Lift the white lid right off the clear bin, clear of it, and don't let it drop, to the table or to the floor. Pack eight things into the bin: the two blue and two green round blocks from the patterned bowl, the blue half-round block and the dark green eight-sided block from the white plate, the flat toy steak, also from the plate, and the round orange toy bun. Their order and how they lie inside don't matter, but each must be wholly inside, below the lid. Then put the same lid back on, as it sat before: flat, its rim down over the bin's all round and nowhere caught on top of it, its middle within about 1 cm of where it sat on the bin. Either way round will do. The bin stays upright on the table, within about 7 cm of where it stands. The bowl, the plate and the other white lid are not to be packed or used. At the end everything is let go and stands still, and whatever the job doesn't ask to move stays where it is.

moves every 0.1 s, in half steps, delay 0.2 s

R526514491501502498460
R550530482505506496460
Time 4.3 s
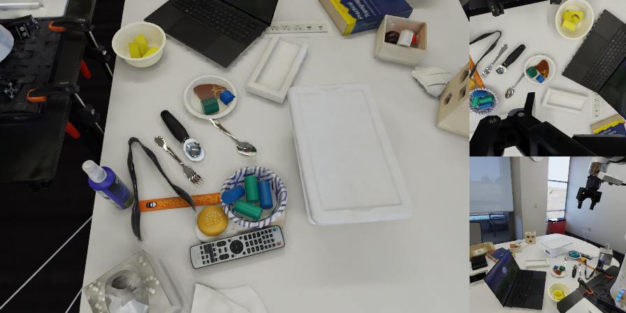C563 R431530390512599509510490599088e304480375

R593554466509510491460
R624576453511516491470
R646590444513516492479
R655598441513516492488
R659598442514516490500
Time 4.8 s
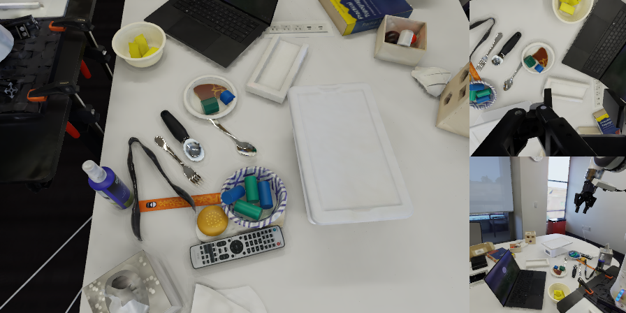C563 R443537387517598512515485598051e312475375

R660598445516516492500
R657596442516516492500
R659594439514516490500
R656600437515516489500
R653608437515516489500
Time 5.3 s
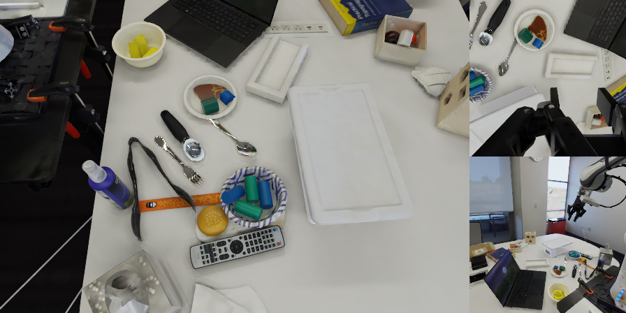C563 R470555376525595519525475594044e338463374

R641614436518520486500
R632616435518524481500
R613606441521530478500
R584580452517528480500
R571570455518530478500
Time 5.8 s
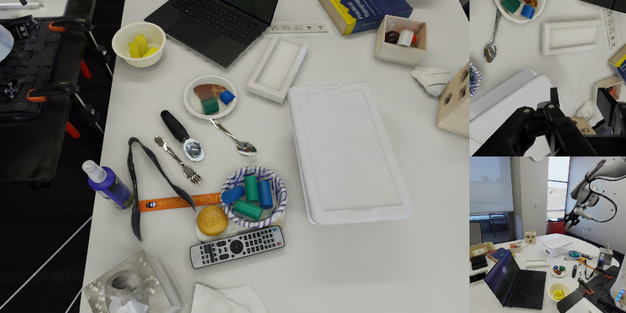C563 R493576365537589527535460584044e369461374

R557546465516524482500
R556554459519530477500
R545544461515526479500
R549562452520532475500
R541550460517524480500
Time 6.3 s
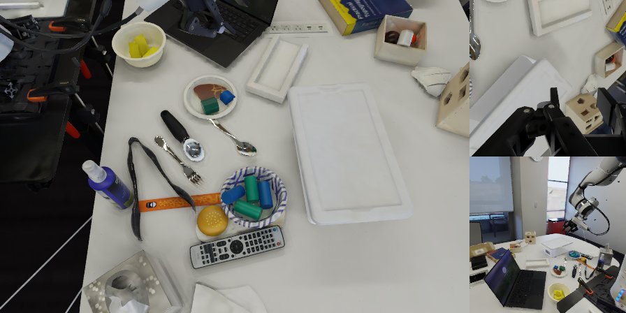C563 R502589359552580530544444570044e387466375

R544570453523532475500
R549586444531540470500
R553610432537548462500
R554628421538552461500
R558642416538554461500
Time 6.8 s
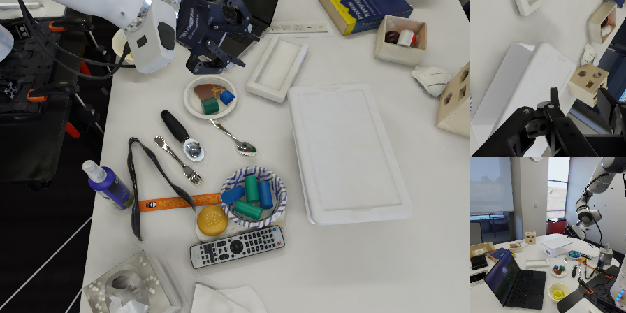C563 R508602352570565529549427548044e401473374

R562648416537554462500
R569640434532546469500
R576630449527538473500
R580608466516524482500
R581588479508512489500
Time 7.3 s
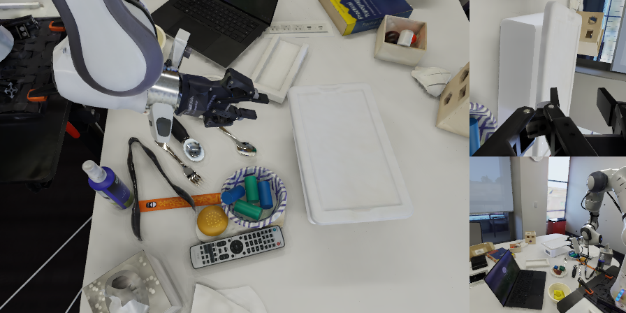C563 R515627340590541515540409511044e421492367

R562554485505506493500e530570472
R544524487503504495500e513538475
R526506484502506497500
R514496483501506498500
R509496487
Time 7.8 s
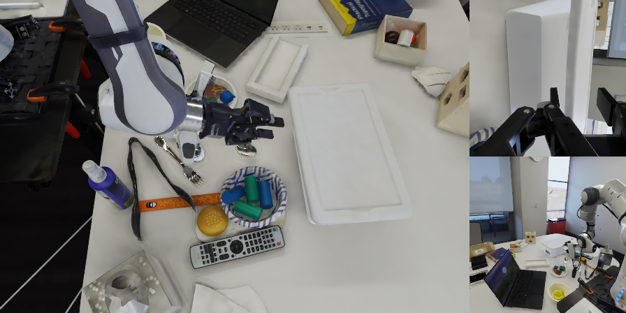C563 R525641338593535511535406504044e431508363

R507498493
R505498493
R503500495
hold
hold
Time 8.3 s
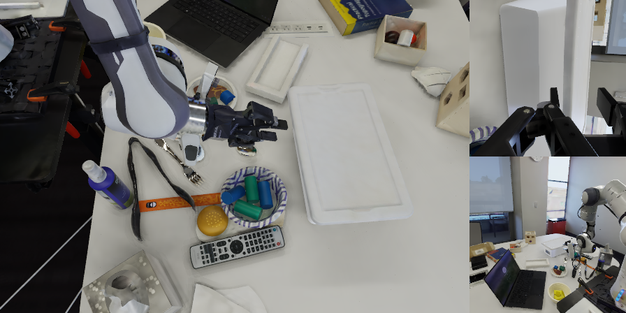C563 R526640336593534510534406503044e431509362

hold
hold
hold
R516506502
R532512503
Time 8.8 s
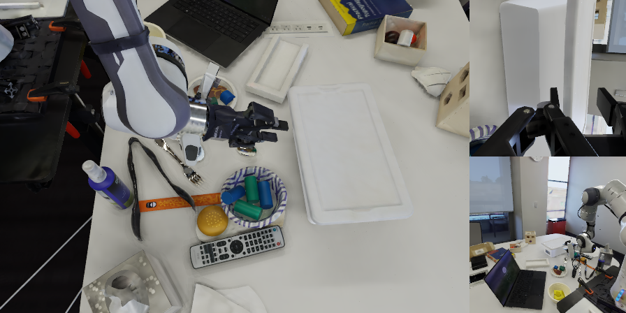C563 R527640336593535509535406503044e431509361

R534512504
R538518505
R535522503e509530484
R535522503e507530480
R526518501
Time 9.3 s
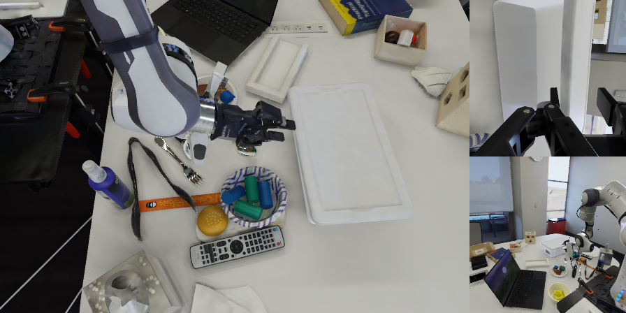C563 R531641337593535509534406503044e431511361

R521516498
R518516498
R519518501
R521518505e503522482
R521518505e502524480
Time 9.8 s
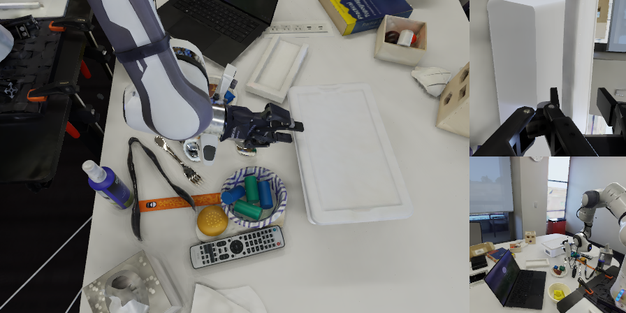C563 R535642337593534508534406503044e432513359

R518516503
R510514500
R504512501
R502512504
R501510506
